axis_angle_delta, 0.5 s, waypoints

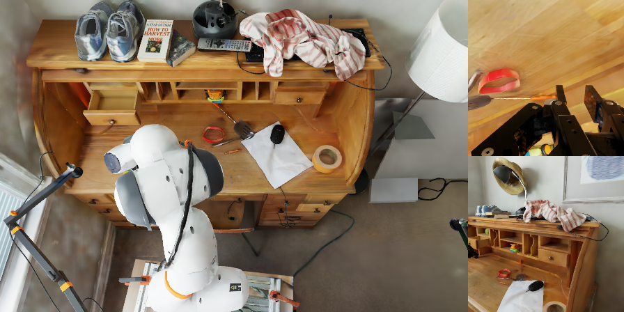R 562 261 138, 69 -18 -70, 46 86 22, 28. Camera -31 -91 1218, 45 5 -89, 11 -99 0

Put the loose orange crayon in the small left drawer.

position: 2.0 -21.5 -6.0; rotation: -0.34 0.11 -0.93 36.8; gripper: 2.8
